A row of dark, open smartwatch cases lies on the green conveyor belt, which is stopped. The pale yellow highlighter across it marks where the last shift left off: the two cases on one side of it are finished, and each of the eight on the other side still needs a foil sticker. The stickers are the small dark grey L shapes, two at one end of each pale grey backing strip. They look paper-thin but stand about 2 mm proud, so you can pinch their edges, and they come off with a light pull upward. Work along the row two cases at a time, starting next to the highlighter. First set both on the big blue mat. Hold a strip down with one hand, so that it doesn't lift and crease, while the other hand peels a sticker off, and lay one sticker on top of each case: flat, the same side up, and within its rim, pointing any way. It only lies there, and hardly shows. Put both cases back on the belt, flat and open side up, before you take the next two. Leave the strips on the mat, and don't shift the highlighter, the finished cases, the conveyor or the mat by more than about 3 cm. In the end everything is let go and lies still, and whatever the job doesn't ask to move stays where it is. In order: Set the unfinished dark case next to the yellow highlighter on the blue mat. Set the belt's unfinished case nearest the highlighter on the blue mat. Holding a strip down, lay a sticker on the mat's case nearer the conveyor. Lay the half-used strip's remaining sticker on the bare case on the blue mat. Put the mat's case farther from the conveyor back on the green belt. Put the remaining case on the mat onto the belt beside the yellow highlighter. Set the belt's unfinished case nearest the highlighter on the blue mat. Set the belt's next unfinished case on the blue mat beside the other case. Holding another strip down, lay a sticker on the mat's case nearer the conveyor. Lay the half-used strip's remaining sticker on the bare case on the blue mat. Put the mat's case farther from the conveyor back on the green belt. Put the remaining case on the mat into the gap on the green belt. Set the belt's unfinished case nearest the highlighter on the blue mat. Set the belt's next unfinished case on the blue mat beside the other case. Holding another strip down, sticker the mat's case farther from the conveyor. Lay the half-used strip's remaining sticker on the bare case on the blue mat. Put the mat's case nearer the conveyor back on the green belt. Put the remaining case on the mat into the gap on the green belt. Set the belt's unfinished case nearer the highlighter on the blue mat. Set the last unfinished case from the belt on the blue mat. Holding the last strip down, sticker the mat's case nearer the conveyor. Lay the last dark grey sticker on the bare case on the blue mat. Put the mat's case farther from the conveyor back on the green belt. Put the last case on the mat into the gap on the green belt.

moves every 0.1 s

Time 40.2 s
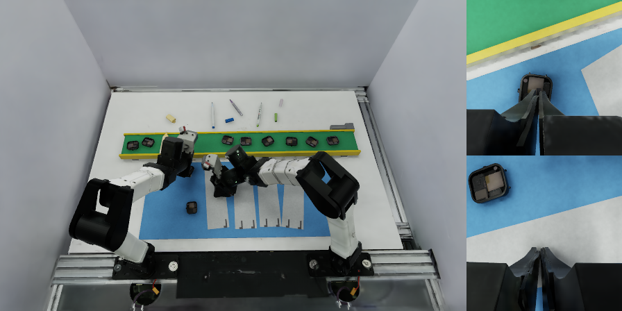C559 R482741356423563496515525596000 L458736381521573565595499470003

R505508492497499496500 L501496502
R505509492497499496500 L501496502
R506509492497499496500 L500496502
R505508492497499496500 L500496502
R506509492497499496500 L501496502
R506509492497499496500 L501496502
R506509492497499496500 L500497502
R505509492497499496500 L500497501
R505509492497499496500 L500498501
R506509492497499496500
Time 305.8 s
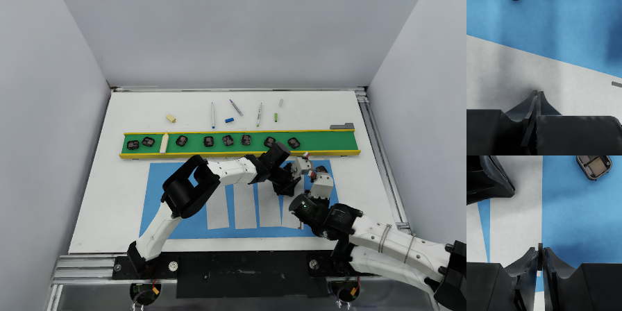C559 R561728338509571569599502486003 L554741355576564490510474404000

R522497517499488497498 L497506496
R519496521501486499498 L497506495
R528497526501487500498 L497506496
R518493521503489501498 L497506496
R512492525505485501498 L498506495
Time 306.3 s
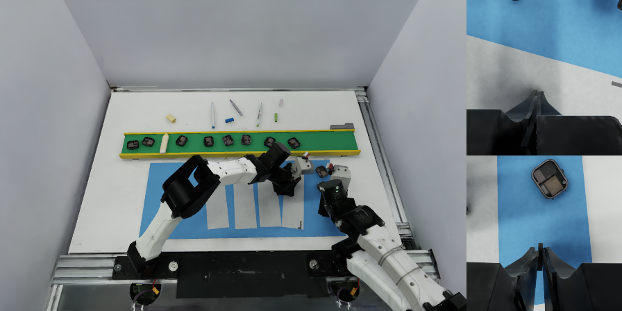C559 R577729344510574566599499486003 L554741355576564490510474404000

R511495528504482501498 L498506495
R517496531505486502498 L497506496
R521494537506486501498 L497506496
R516492542507481501498 L497506496
R509489538509483501498 L497506496
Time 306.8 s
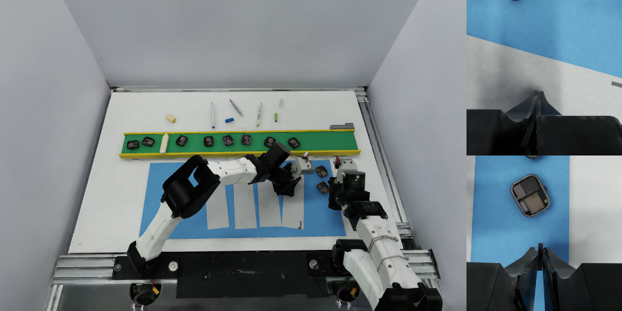C559 R585733349503578563600499497003 L554741355576564490510474404000

R509484543511484501498 L497506496
R507476551514484501498 L497506496
R506472559515485501498 L497506496
R508471562514487500498 L497506496
R500473560514486500498 L498506495
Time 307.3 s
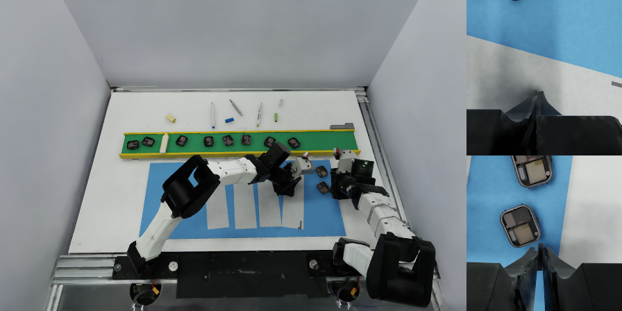C559 R588737360491580559599503512003 L554741355576564490510474404000

R496472560514487500498 L498506496
R492473558514489500498 L497506496
R490475553513490500498 L497506496
R489476544512491500498 L497506496
R491480538512492500498 L497506496
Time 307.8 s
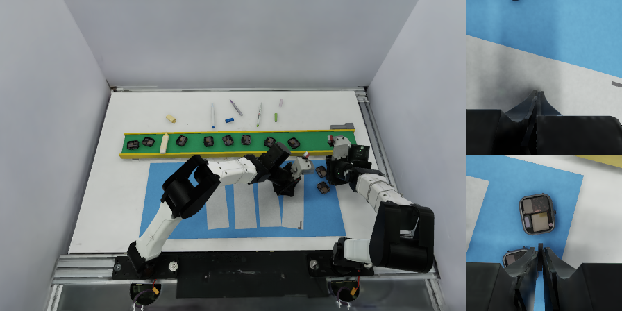C559 R586736373485578560598502522003 L554741355576564490510474404000

R493483535511494500498 L497506496
R494486531510495501498 L497506496
R495486528510496501498 L497506496
R497485526511497501498 L497506496
R497485525511497501498 L497506496
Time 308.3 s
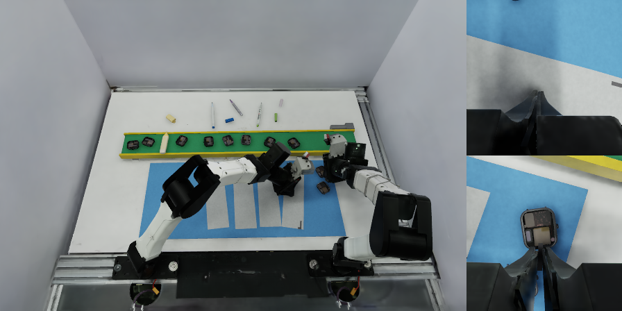C559 R585738376483578560597502524003 L554741355576564490510474404000

R497488522511497501498 L497506496
R497489520509497501498 L497506496
R497490517509497501498 L497506496
R496492514508497501498 L497506496
R496492513507497501498 L497506496
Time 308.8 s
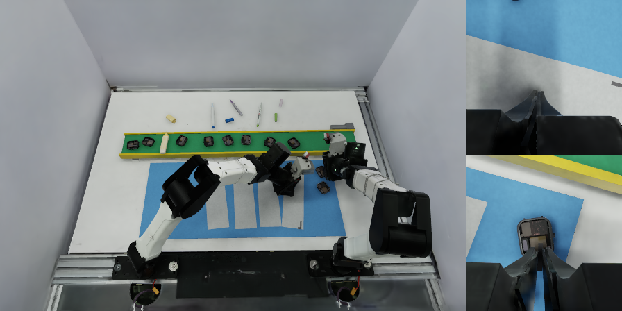C559 R585738378483576563597501524003 L554741355576564490510474404000

R496491513507497501498 L497506496
R496491513506497501498 L497506496
R497490513507497501498 L497506496
R497490512506497501498 L497506496
R497489512506498501498 L497506496
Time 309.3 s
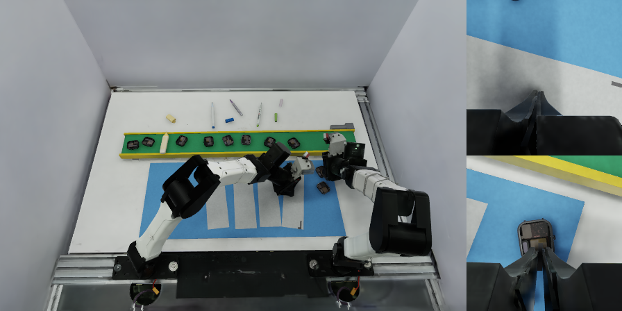C559 R585738379483575563597501525003 L554741355576564490510474404000

R497490511506498501498 L497506496
R498491509505499501498 L497506495
R499493507503499501498 L497506496
R499495504 L497506496
R500496503 L497506496
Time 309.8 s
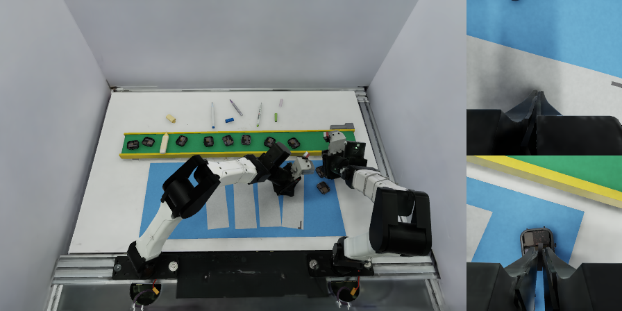C559 R584737380481573566596501527003 L554741355576564490510474404000

R501496502 L497506496
R501496502 L497506496
R501497502 L497506496
L497506496
L497506496
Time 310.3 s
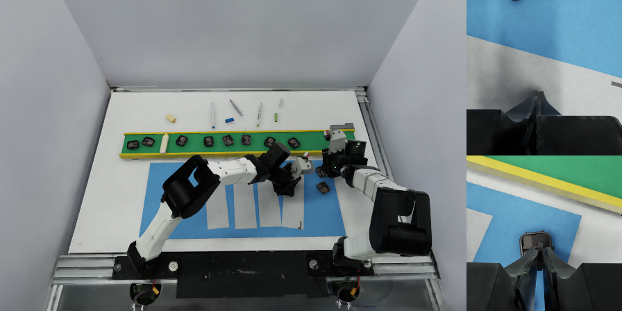C559 R584736382481572567596501527003 L554741355576564490510474404000

R501501498 L497506496
R501501498 L497506496
R501501498 L497506496
L497506496
L497506496
L497506496
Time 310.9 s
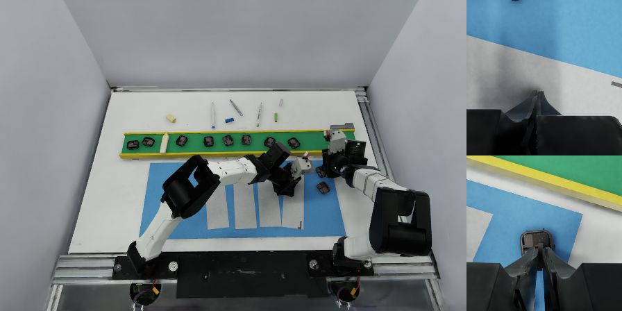C559 R584736381480573566596501527003 L554741355576564490510474404000

L497506496
L497506496
R500502501 L497506496
R499504502 L497506496
R499507503 L497506496
R499509503 L497506496
R499510503 L497506496
R499510502 L497506496
R499510501 L497506496
R499510500 L497506496
